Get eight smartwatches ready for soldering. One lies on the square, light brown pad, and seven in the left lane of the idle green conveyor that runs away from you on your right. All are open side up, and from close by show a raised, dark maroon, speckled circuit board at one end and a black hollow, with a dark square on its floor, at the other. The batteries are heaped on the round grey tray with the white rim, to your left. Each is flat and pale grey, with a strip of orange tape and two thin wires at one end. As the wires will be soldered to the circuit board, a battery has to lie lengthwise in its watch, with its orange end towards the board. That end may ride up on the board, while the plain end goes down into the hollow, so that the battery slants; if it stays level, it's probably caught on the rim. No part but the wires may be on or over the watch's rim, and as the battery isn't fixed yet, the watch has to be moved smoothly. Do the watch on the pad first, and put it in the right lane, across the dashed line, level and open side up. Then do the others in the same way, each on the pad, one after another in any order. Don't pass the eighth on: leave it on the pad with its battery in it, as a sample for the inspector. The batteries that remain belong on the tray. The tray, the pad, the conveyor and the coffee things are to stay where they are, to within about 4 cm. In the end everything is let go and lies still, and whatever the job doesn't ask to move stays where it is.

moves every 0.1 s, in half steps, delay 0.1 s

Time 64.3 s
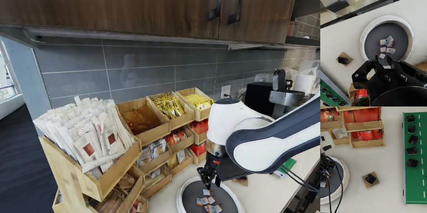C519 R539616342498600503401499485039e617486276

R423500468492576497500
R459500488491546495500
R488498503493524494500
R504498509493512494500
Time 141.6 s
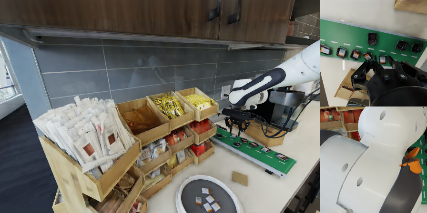C519 R610613429501600499434501575046e626498322

R470496398504506500500
R483496425504506500500
R493498455504506500500
R497500475503506503500
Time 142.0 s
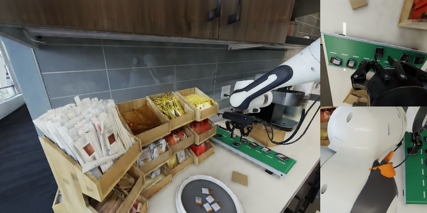C519 R606613416501600498434502575046e622493312

R495502487503504503500
R493502492503504503500
R493502494503504503500
R494500496503504503500
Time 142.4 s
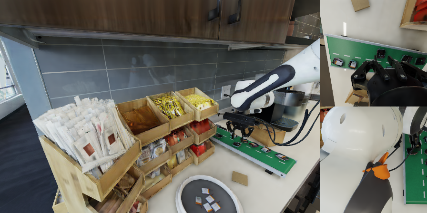C519 R606613414502600498434502575046e621492310

R496500495503504503500
R496498495
R499498496
hold
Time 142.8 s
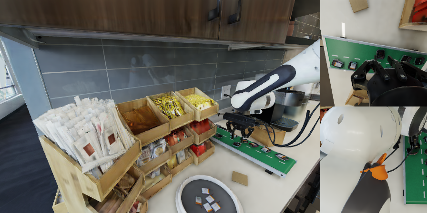C519 R605613413500600500435500576046e621492309

hold
hold
hold
hold
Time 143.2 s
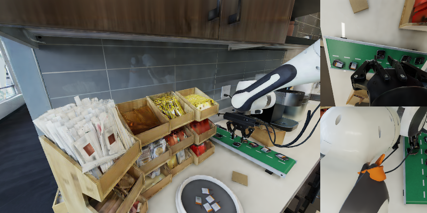C519 R605613413500600500435500576046e621491308

R501506502500502500509
R501510504500504500509
R501524502500504500508
R501536504
R501538504
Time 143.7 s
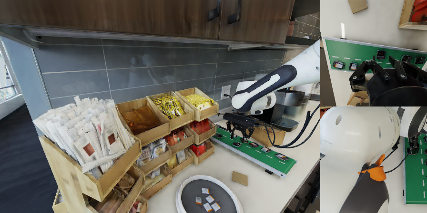C519 R605614413500600501437500577055e621491308

R502536506
R505526507
R506518509
R506518510
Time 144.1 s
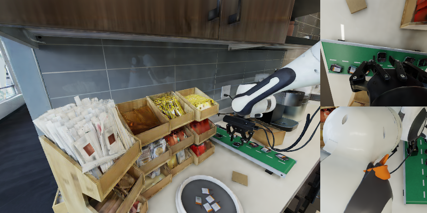C519 R604617412499600500437499578055e621492310

R508522510
R508528510
R507530508
R507526508
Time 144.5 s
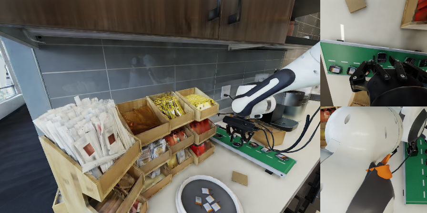C519 R604618412499600500438499578055e622492311

R508520510
R508514510
R508512510
R508512510
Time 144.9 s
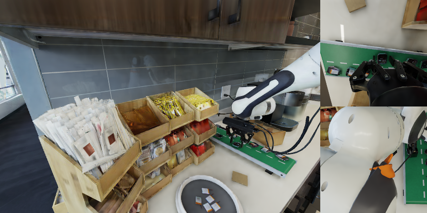C519 R604620412499600500438499578055e622493312

R508512510
R506510509
R501508508
R499502507
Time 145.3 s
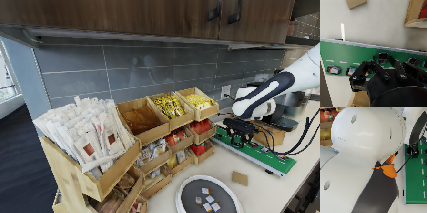C519 R606621412500600500437500578055e623493312

R497498508
R498496505
R499496503
hold
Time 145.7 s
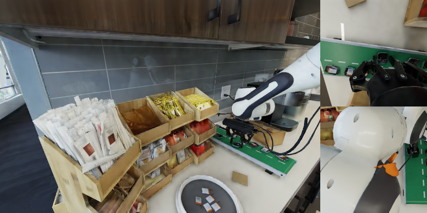C519 R605622414500600501437500577055e623494313

hold
hold
hold
hold
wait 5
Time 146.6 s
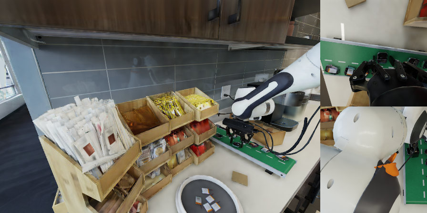C519 R605621414500600500437500577055e623494313

hold
hold
R500500500500500500460
R500500500500500500460
R500500500500500500460
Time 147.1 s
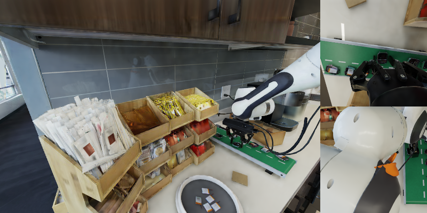C519 R605621413500600500437500577048e623494313

R500500500500500500460
R500490500500500500464
R500480500500500500464
R500458500500500500464
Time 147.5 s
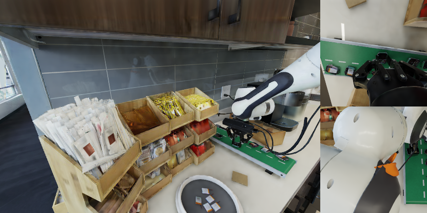C519 R605621413500600500437500577036e623493313

R499438498
R490444480501506502490
R481456462501512502490
R460474417501530502490
